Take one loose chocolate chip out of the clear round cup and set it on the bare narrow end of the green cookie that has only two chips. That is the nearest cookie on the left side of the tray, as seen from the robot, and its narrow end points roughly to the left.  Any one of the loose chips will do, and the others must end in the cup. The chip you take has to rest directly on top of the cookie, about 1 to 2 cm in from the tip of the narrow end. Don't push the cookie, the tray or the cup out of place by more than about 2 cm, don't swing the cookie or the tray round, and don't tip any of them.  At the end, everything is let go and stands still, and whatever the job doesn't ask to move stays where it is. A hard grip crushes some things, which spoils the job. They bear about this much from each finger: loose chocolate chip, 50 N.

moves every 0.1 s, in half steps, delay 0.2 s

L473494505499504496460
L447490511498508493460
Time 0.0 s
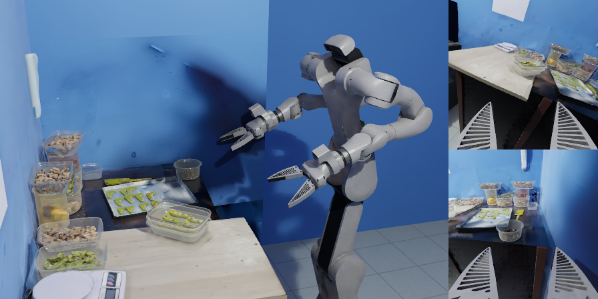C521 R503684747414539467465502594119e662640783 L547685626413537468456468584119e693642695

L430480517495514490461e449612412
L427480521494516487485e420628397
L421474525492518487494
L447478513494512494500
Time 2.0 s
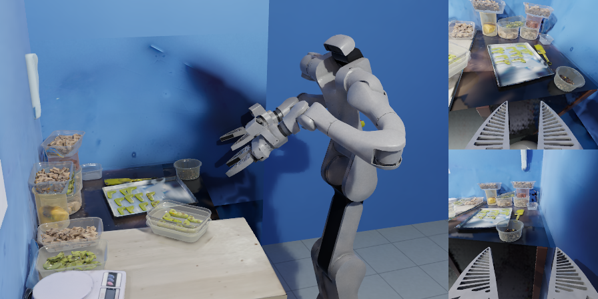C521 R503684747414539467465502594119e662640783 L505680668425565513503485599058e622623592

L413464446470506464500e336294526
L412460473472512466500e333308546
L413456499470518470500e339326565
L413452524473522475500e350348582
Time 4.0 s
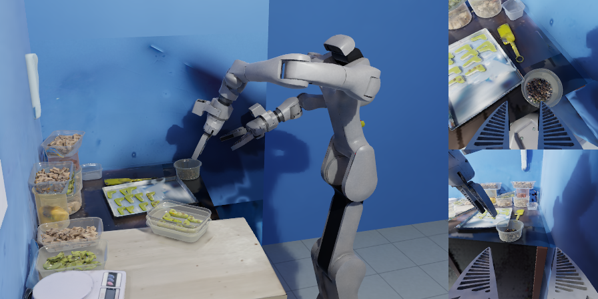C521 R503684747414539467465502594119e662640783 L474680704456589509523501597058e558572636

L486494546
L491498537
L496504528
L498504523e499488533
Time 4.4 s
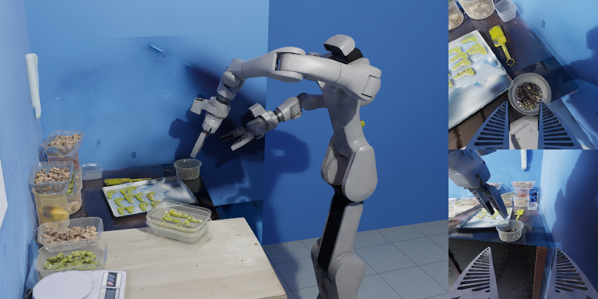C521 R503684747414539467465502594119e662640783 L473681714456589509523501597058e556570646

L497502520e501484532
L494496517
L496498516
L497502514
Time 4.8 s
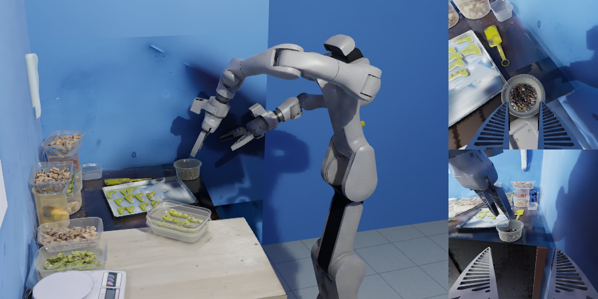C521 R503684747414539467465502594119e662640783 L472681718456590509523501597058e556569652

L498502512
L500502513e501494520
L499502508e501492515
L496496505
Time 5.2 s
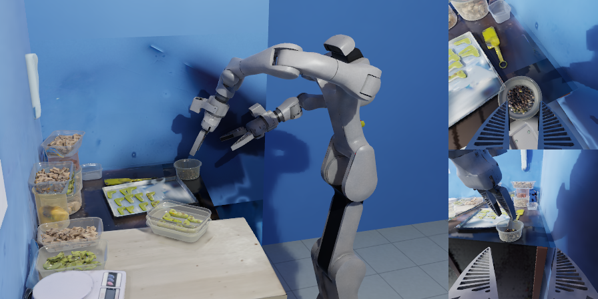C521 R503684747414539467465502594119e662640783 L472682720456590509523501597058e555569654

hold
hold
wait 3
L487524502501498498460
L473548505501496498460
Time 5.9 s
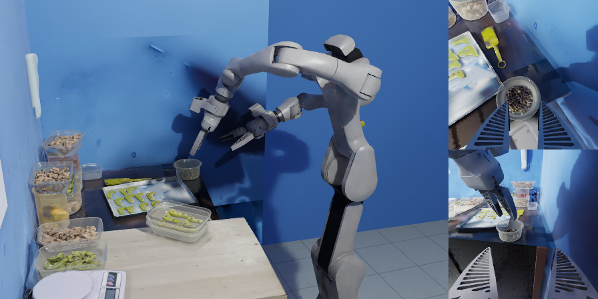C521 R503684747414539467465502594119e662640783 L471682721456589509522501597058e555568656

L475560506501496498472
L483556507
L483546505500498500500
L485536505
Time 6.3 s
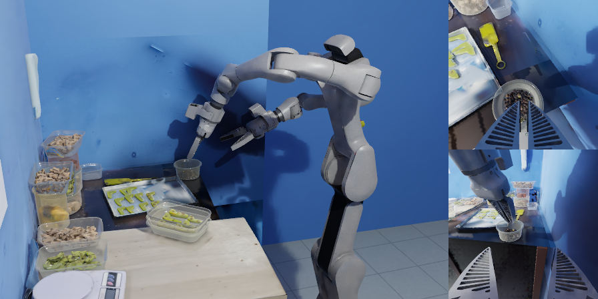C521 R503684747414539467465502594119e662640783 L466689722457590509519500598012e553574660

L488528504498498499500
L490524503
L497522501
L500518500e495518496
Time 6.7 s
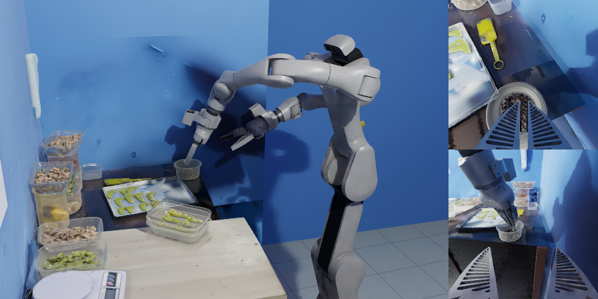C521 R503684747414539467465502594119e662640783 L463696723456590508517500598011e551579663

L498516499e495518496
L498516499
L498514499
L499514502
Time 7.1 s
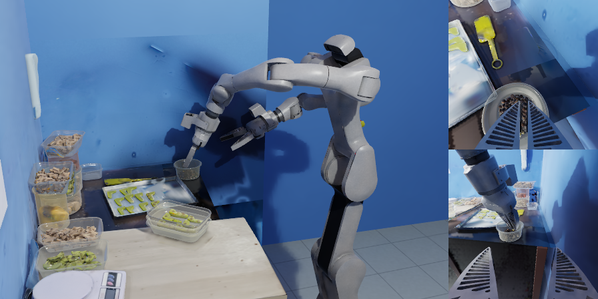C521 R503684747414539467465502594119e662640783 L462699723457590508517500599011e550582664

L500510500
L501508498
L503506497
L503504497
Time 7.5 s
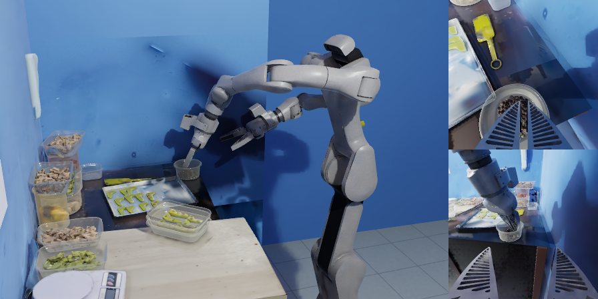C521 R503684747414539467465502594119e662640783 L461700723457590508517500599011e550584665

L503504499
L503504497
L503502499
hold
hold
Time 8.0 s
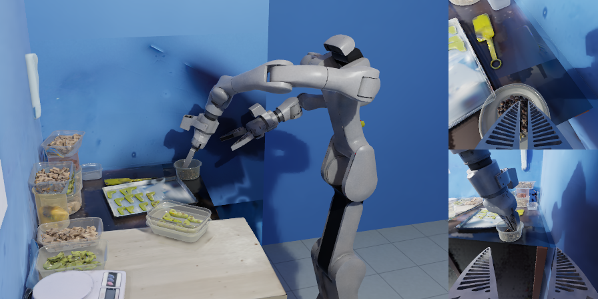C521 R503684747414539467465502594119e662640783 L461700723457590508518500598011e550584665

hold
hold
L500502500
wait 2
L500502500
L500504500
hold
L498504499
hold
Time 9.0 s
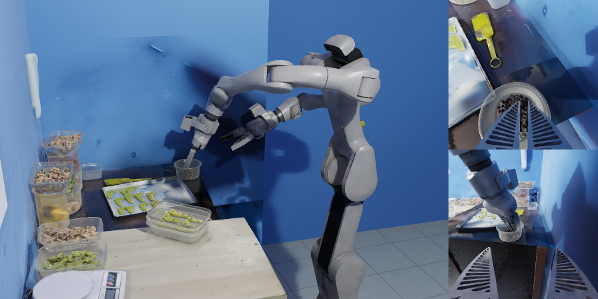C521 R503684747414539467465502594119e662640783 L462701723457590508518500598011e550584665

hold
L499504502
L499504502
hold
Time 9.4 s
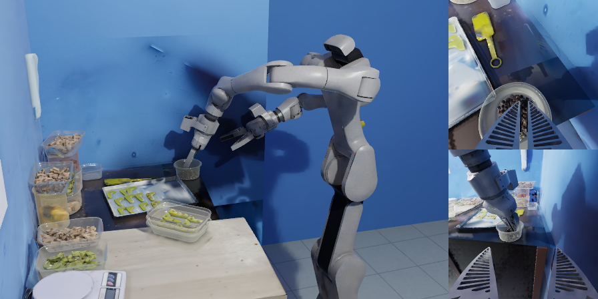C521 R503684747414539467465502594119e662640783 L461702723457590507518500598011e550584666

hold
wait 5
L500502500502500501494
L500502500502500501494
hold
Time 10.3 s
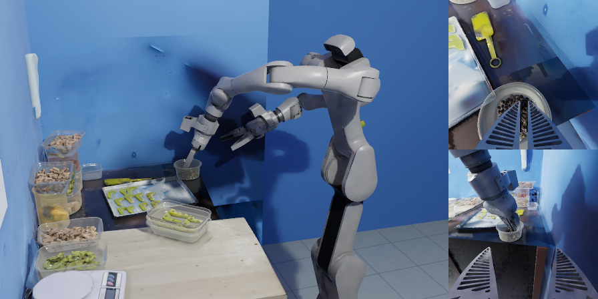C521 R503684747414539467465502594119e662640783 L461702723457590508518500598008e550585666

L502500501500500500505
L502500501500500500505
L502500501500500500505
L504494499500500500505
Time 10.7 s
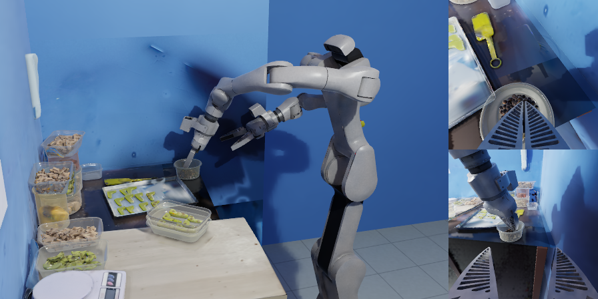C521 R503684747414539467465502594119e662640783 L461702723456590508518500598000e550584665

L504486499500500500505
L517458495500500500505
L525432494500500500505
L531414490499498502505
L534406489499498502505
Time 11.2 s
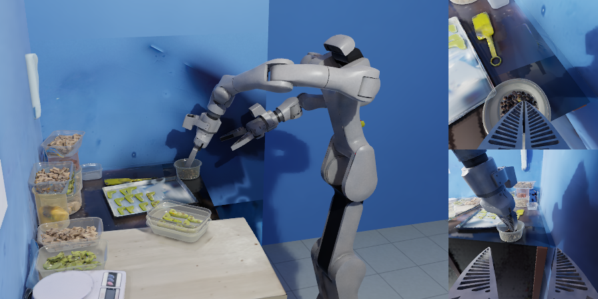C521 R503684747414539467465502594119e662640783 L465698723457590508518500598000e551581662

L518438492501498503505
L498472493501498503505
L497492497500500500505
L496494499500500500505
